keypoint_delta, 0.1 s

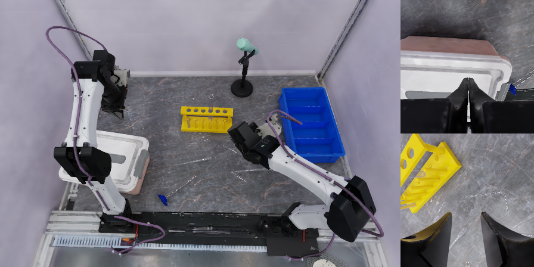R 132 818 438, 14 68 72, 64 49 -59, 37. L -312 720 497, 2 97 24, 99 0 -10, 0. Camera 967, -3 87 50, 100 4 0

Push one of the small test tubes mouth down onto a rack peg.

R529516495519537472508529445 L500500500500500500500500500
